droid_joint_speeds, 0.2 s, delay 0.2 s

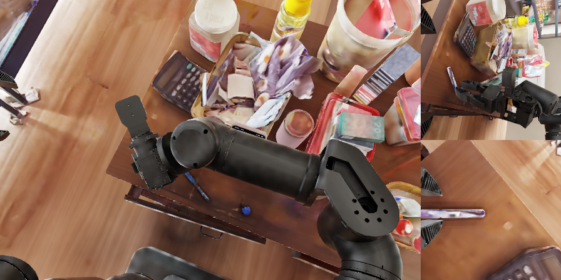R joints -86 -2 94 -91 -146 44 -68, 326 165 47, 17 19 -97, 74 -68 -1, 32. L joints 50 55 60 -104 51 5 -87, 291 418 206, 33 -88 -34, -94 -35 0, 94. Camera 195 -18 851, 26 10 -96, 36 -93 0

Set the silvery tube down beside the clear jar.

[0.00, -0.02, 0.01, 0.01, 0.01, 0.03, 0.03, 0.66, 0.02, 0.01, 0.00, 0.00, 0.02, -0.02, 0.01, 0.00]
